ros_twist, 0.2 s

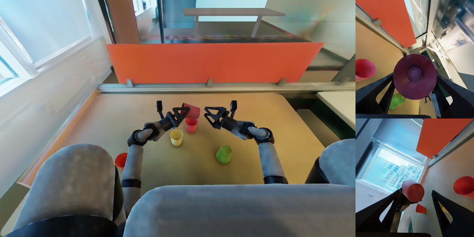R 529 -83 246, 57 82 10, 40 -17 -90, 75. L 529 18 248, 57 -81 12, -44 -17 88, 74. Base. Camera 64 61 683, 70 -1 -72, -1 -100 0

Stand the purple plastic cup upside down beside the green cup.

right_twist: {linear: {x: 0.016, y: 0.024, z: 0.016}, angular: {x: 0.28, y: 0.09, z: -0.12}}
right_gripper: {position: 0.076}
left_twist: {linear: {x: 0.015, y: 0.013, z: 0.023}, angular: {x: -0.32, y: 0.12, z: 0.07}}
left_gripper: {position: 0.069}
cmd_vel: {linear: {x: 0.000, y: 0.000}, angular: {z: 0.00}}
